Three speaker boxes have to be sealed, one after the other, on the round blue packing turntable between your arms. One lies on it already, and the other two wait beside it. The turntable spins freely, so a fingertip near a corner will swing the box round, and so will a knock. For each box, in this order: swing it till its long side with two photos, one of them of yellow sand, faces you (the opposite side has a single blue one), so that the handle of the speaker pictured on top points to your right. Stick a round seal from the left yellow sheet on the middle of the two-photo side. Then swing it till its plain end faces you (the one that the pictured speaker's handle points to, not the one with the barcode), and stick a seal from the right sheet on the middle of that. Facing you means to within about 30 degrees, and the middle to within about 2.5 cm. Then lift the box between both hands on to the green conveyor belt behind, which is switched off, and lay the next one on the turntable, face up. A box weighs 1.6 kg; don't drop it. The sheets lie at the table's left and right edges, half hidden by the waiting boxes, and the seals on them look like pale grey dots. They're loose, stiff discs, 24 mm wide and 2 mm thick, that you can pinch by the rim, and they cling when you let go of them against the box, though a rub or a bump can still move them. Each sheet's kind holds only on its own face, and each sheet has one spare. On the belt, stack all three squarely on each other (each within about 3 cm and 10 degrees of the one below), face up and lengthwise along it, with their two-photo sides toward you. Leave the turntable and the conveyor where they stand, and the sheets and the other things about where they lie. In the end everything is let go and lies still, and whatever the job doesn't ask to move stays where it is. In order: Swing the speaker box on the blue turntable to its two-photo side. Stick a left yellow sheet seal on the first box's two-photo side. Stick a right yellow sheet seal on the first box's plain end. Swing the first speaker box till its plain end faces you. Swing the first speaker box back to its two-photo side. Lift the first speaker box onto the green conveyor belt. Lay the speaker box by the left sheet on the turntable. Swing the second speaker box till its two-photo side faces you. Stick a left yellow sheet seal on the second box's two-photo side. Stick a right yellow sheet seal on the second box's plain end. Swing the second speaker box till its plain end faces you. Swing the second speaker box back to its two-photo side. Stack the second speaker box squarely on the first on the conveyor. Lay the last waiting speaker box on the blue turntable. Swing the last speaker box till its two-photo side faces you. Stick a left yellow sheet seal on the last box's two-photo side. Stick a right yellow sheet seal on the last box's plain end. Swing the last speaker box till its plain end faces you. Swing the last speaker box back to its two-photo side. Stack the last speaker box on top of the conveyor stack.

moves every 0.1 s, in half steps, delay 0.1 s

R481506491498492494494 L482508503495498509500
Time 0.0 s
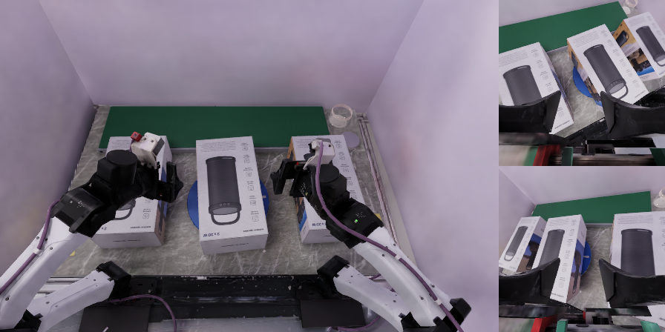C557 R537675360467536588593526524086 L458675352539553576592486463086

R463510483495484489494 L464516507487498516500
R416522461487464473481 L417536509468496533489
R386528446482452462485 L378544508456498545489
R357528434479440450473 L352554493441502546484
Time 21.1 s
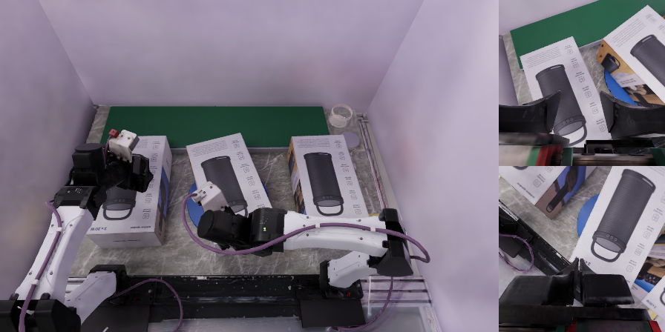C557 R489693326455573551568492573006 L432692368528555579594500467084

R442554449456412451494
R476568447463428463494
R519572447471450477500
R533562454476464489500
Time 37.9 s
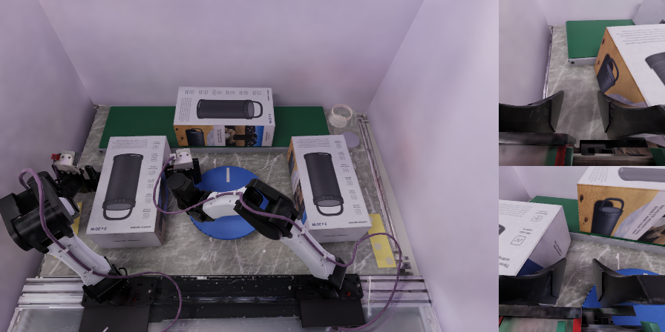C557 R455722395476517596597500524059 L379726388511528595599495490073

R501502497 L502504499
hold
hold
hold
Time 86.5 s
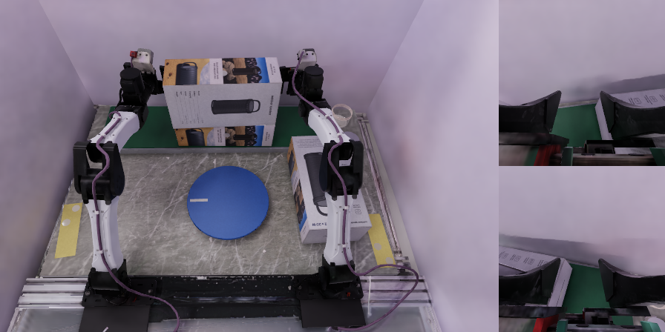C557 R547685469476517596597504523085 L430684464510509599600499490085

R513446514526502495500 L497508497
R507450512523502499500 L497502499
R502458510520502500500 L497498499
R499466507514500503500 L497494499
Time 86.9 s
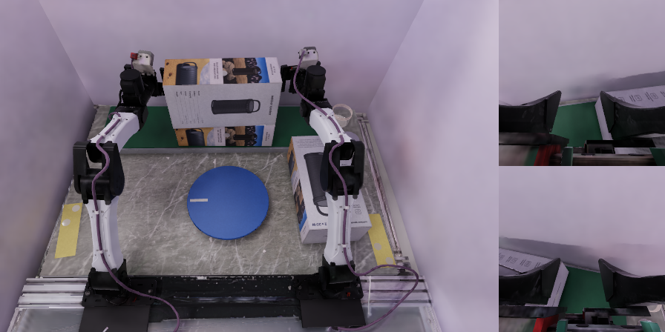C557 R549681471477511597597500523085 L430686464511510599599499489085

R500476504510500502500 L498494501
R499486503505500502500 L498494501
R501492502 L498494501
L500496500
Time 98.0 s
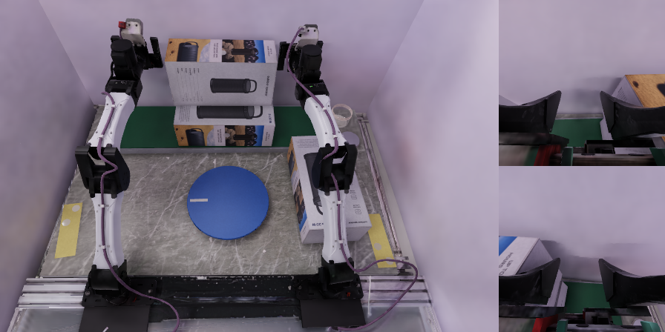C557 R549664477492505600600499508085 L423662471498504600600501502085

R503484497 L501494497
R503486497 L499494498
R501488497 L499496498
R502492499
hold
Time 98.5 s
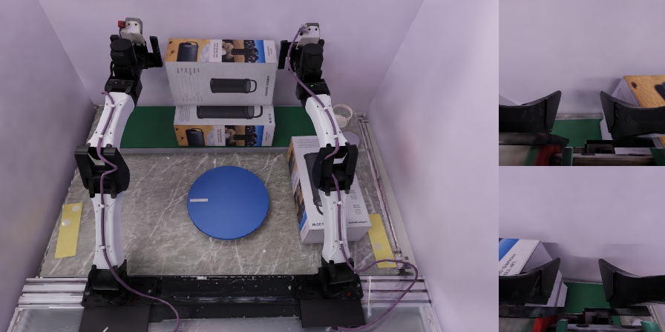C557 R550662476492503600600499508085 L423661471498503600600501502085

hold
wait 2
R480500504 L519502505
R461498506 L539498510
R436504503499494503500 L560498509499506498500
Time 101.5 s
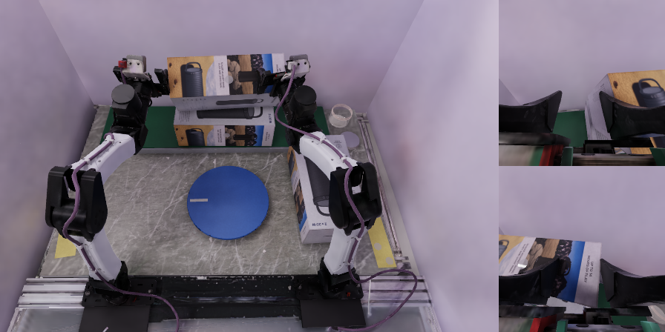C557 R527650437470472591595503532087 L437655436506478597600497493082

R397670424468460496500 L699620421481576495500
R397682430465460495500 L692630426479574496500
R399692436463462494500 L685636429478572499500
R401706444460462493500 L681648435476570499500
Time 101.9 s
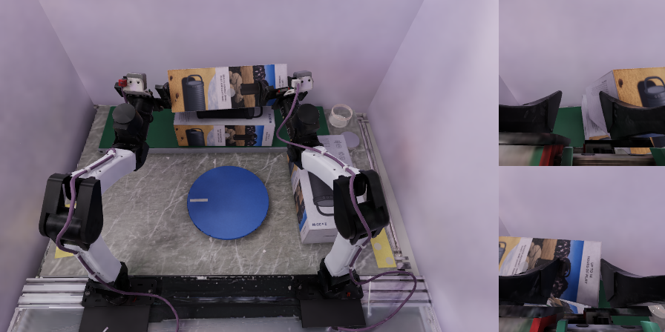C557 R529653428470466589594504533087 L439660427508474596599495490082

R400716449457462490500 L673658442475568502500
R400724453456462488500 L665660448473566503500
R400730458453462485500 L658664453472564505500
R402728468451464482500 L650662465471560508500
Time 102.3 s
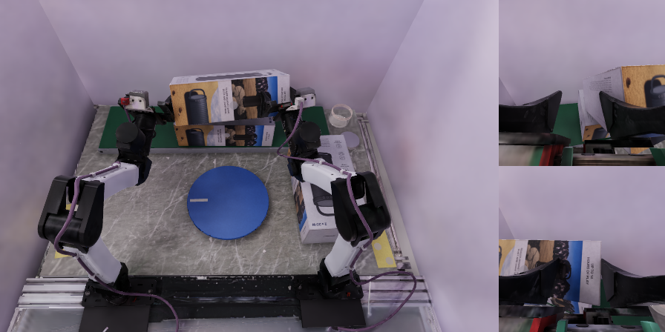C557 R531658422472460587594505533087 L442667421510470595599493487082

R403728480449468478500 L644658476470558512500
R401722496447470472500 L640652491468554518500
R402722509446472469500 L635650506464552522500
R401720522441472464500 L635650517461550525500
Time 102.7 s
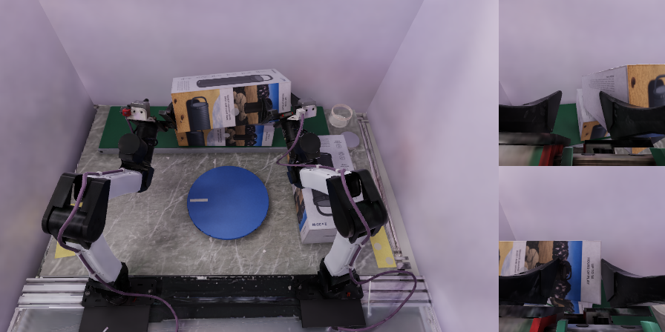C557 R532660420473454585594505533087 L443669419511464593599493486082

R399722534439472463500 L637648527459548526500
R393718545436472462500 L642640538458550524500
R389718551435470460500 L647636545457550522500
R385722552434468461500 L651636549457552520500
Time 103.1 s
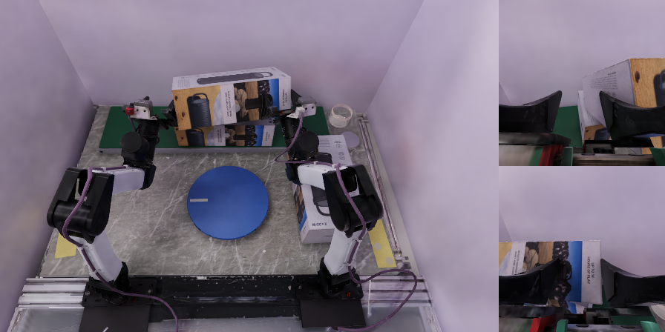C557 R532659423475451583595506531087 L443669422511463592599496487082

R381726552434464461500 L656638552456554519500
R375730553431462460500 L661638552456554519500
R370734552431462460500 L664638550456556519500
R364736548431460460500 L667638547455556517500
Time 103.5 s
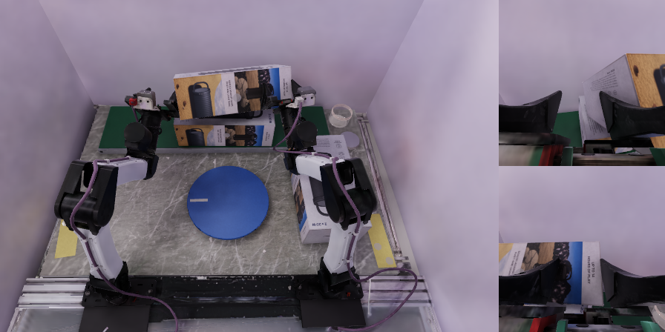C557 R532655432478449583596505529087 L443667430510462592599497488082

R362738547432458461500 L673638545457558516500
R358748540429456460500 L680642537457560516500
R356754534428456459500 L686646530455560517500
R353766523426454457500 L692656517453562518500
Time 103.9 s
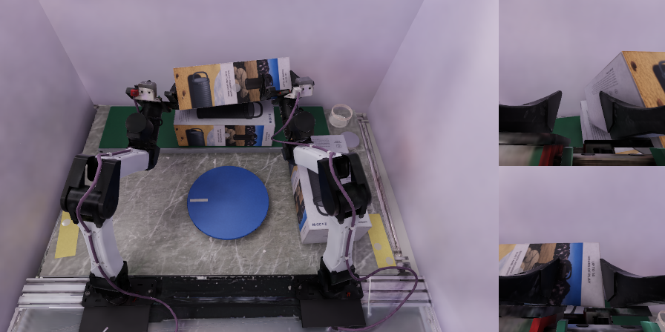C557 R532653437479447582596505528087 L442666436509461592599497489082

R351774513423452456500 L694662507451564518500
R350784504421450457500 L696672498449566519500
R348792499419448456500 L699680492448568520500
R353800501418450454500 L693688495446566521500
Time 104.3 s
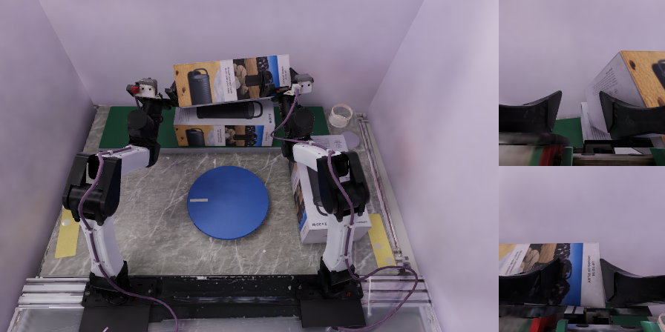C557 R532652439479448582596504527087 L442666438509462592599498490082

R358808503415452453500 L689694495443564520500
R418810526412472457500 L629696513442544518500
R475812549410492462500 L569700530440524517500
R537812563409512464500 L505698537441504514500
R600812577407530470500 L445692545441486510500
R619812578406536472500 L425670538449480508500
R644812580405546475500 L401626527463474505500
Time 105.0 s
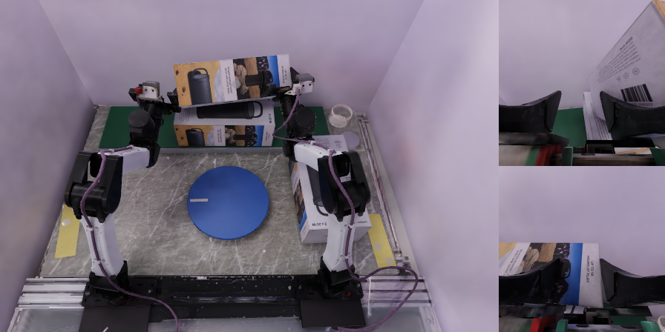C557 R533652439477447582596503528087 L440678441508475597600499492085

R631814575405542475500 L410592518474478505500
R601810564406534477500 L432580513477486503500
R557804552408522478500 L465578510480492504500
R535800548408518478500 L484576509480496504500
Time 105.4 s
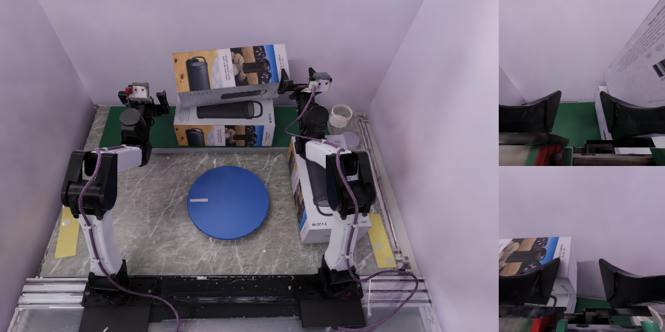C557 R548653443487449585598504517086 L429682443500480598600499500085

R535800548408518478500 L490574508482498503500
R535800548408518478500 L491572510482498503500
R535800548408518478500 L491572510482498503500
R535800548408518478500 L493572509482498503500
R535800548408518478500 L492568508482498503500
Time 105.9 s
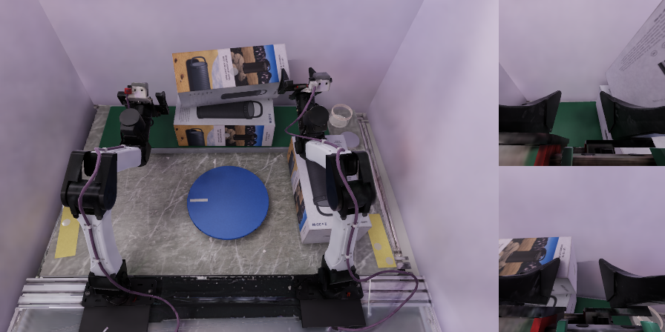C557 R548653443487449585598504517086 L428684443499482598600500501085

R535800548408518478500 L493554505486498502500
R535800548408518478500 L494530502492498501500
R535800548408518478500 L496506502
R535800548408518478500 L498494501
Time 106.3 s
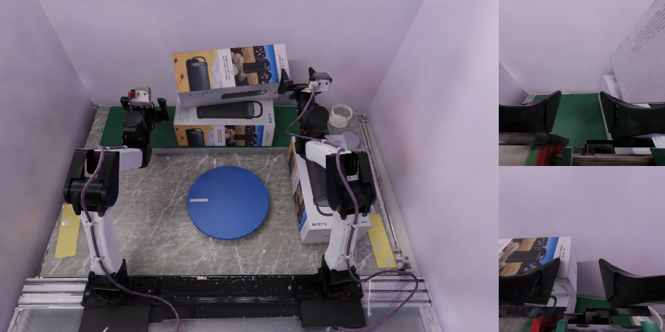C557 R548653443487449585598504517086 L427693444499490599600501501085

R535800548408518478500 L500492500
R535802548408518478500 L500492500
R535800548408518478500 L500492500
R535800548408518478500 L500492500
R535802548408518478500 L500492500
R535800548408518478500 L500492500
R534800549408518478500 L500492500
R535800548408518478500 L501492502
R500500500500500500500 L500500500500500500500
hold
R501506502
R500514506
R500516506
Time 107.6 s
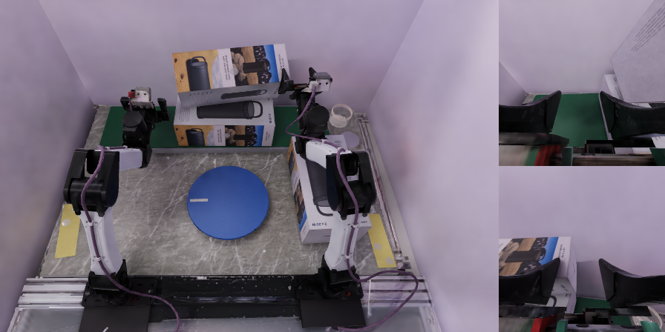C557 R548653443488449585599504517086 L427693444499490599600501501085

R500516506
R500514506 L501498482
R500516506 L502496464
R500514504 L507492419
R500514504 L513466382
R500514504 L519430353513500499500
R500514504 L522408345521500498500
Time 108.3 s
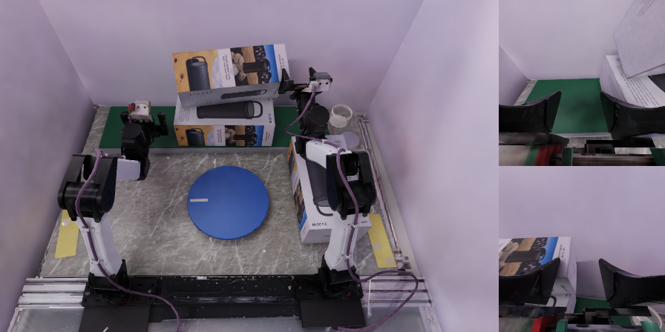C557 R548653443488449585599504517086 L426701431498499600600502502085

R500514504 L547412363522500500500
R500514504 L561432381517498499500
R500514504 L597446422511494500500
R500514504 L619456448506490500500
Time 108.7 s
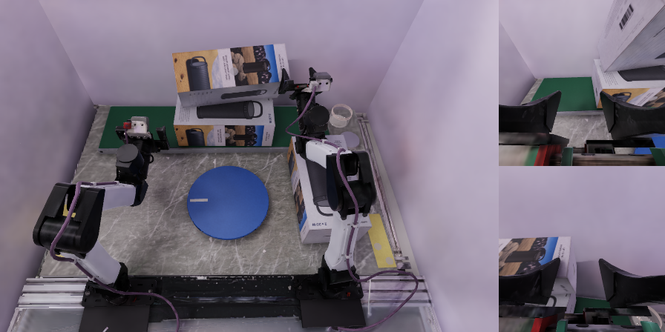C557 R548653443488449585599504517086 L434690409499491600600501501085

R500512504 L635458469504486500500
R500512504 L634458478504482498500
R500512504 L630454489504478498500
R500512504 L629466491500476500500
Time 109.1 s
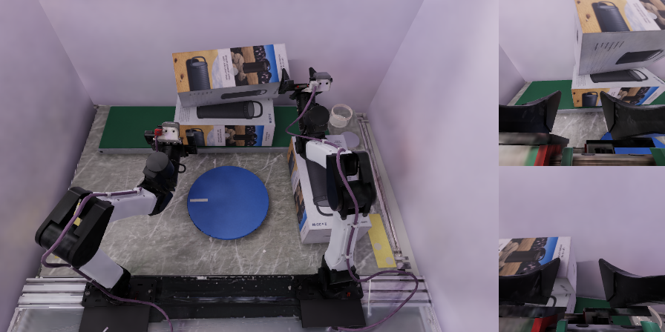C557 R548653443488449585599504517086 L459683403500486599600500500085

R500512504 L618476507497474503500
R500512504 L609478522497474503500
R500512504 L588482550495472504500
R500510504 L574486569496472506500
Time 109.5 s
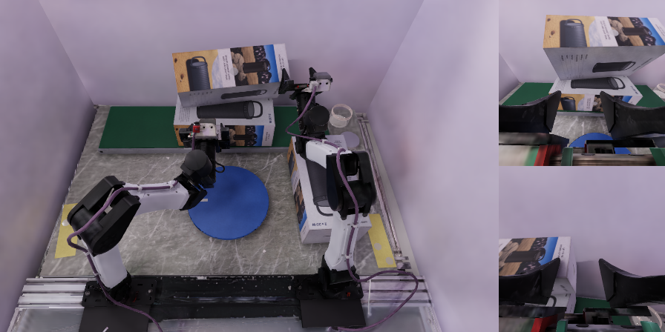C557 R548653443488449585599504517086 L481677405492483598600498507085

R499510503 L557490580494476507500
R499510503 L551494580495480509500
R499510503 L533498573493488509500
R499510503 L516498569493492509500
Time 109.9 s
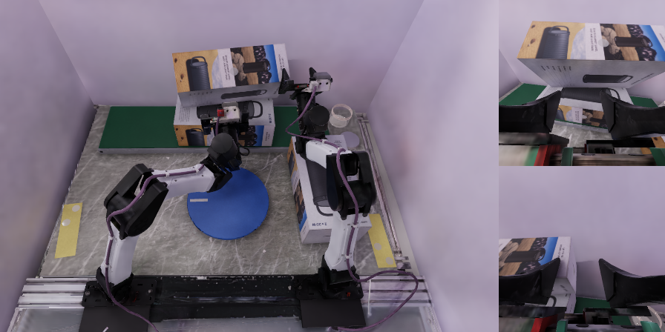C557 R548653443488449585599504517086 L493673419480481596598497519085

R497510503 L497502564490496508500
R499510503 L488500564492496508500
R499510503 L496502552492500508500
R499510503 L506506541492504508500
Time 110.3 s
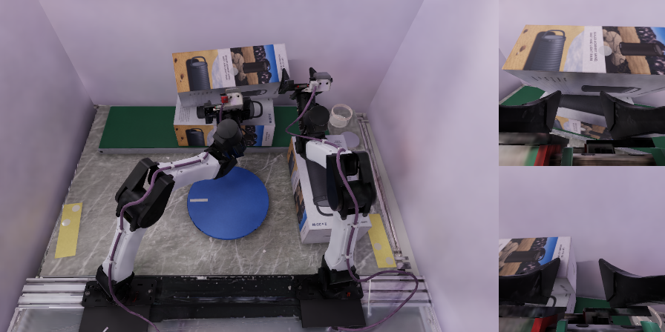C557 R548653443488449585599504516086 L489672428475482595597498525085

R499510503 L515510524492508508500
R499510503 L517510515493510505500
R499508503 L517508510495508504500
R499508503 L515506509496508502500
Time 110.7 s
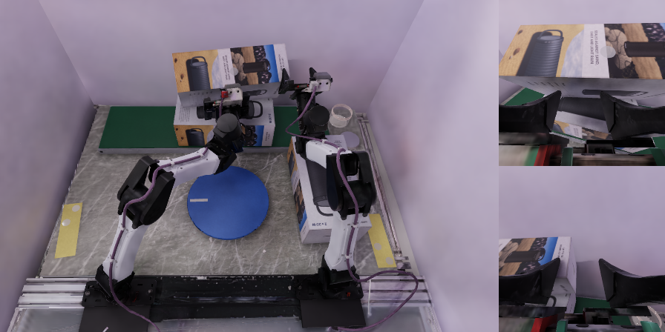C557 R548653443488449585599504516086 L489673430476483596597501525085

R499508503 L515504509498506501500
R499508503 L515504509498506501500
R499508503 L512502508498506501500
R499506503 L509504505
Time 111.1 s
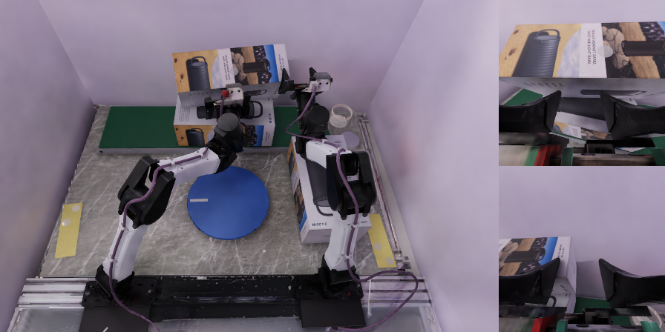C557 R548653443488449585599504516086 L490673430477484596597501523085

R499506503 L505502502
R498506501
R499506503
R498506501
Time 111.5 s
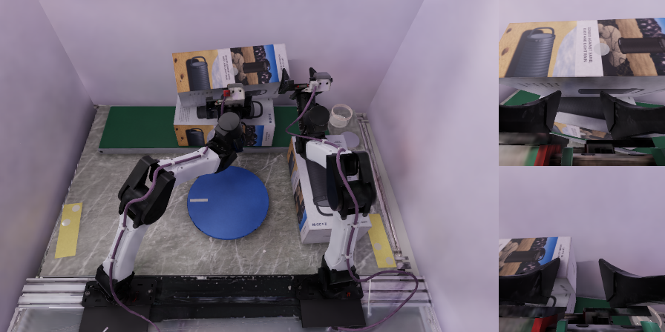C557 R548653443488449585599504516086 L491673431479485597598502521085

R498504501
R498504501
R498506501
R499504503
R499504503
R498504501
R496510500 L498496501
R491514499 L496492502
R488548507490500496500 L496492502
R484584518478500494500 L496494502
R484616524469500489500
R484644529460502487500
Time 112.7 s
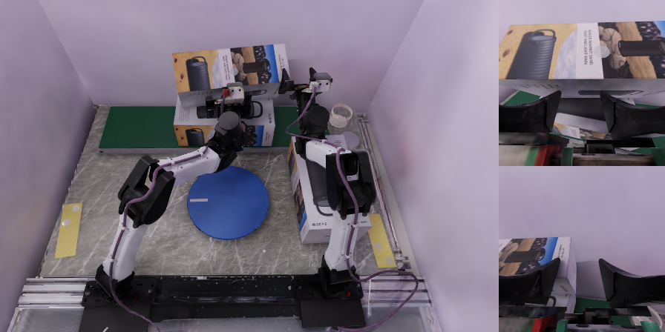C557 R548653443488449585599504516086 L491673431479484597598501521085

R485660526453502485500 L498500496
R485676521447500483500 L501504493
R488678512447500483500 L501502487
R489680505447500481500 L503498481503500497500
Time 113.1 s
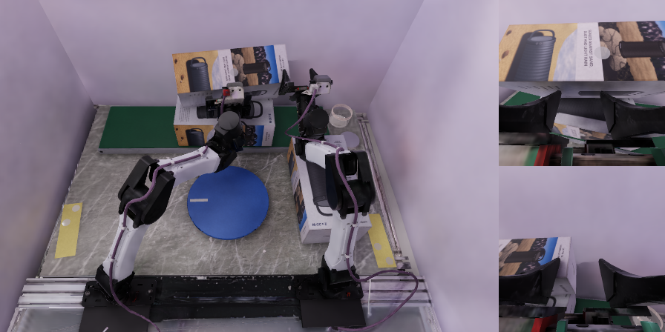C557 R549654442489447584599505516086 L492673431479485597598502521085

R491680499447500483500 L501494476505500496500
R492678497447500483500 L497490473508500492500
R493648494457500486500 L497484471510500492500
R495618489465500489500 L496474469512500488500
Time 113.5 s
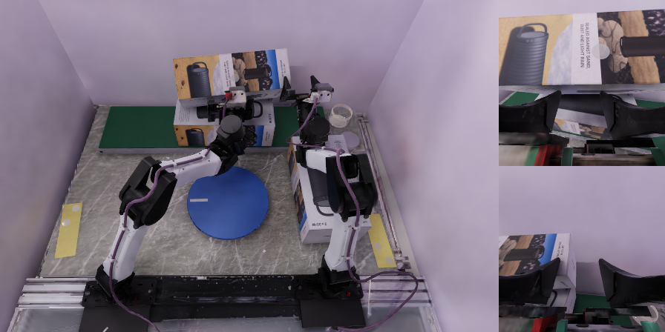C557 R550657437489447584599505516086 L493676429480486597598503521085

R497588484475500493500 L496466469514500487500
R499560477485500495500 L495462467514502487500
R513546473490500496500 L495458467514502487500
R524530468493500499500 L495454467516502487500
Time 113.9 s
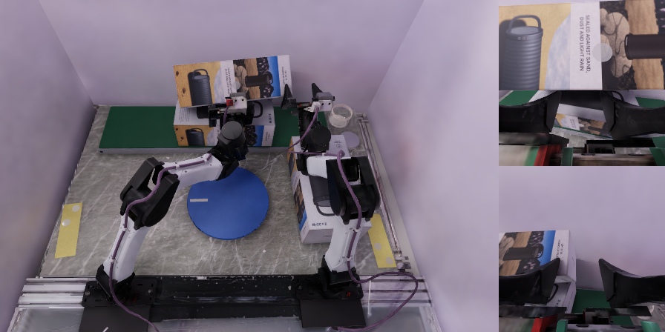C557 R551660432489447584599505516086 L493679427479486597598502521085

R541524470488500496500 L495450467516502487500
R559518469485500495500 L495446467517502484500
R576512470475500493500 L495442467519502483500
R590504471469504493500 L495440467521504483500
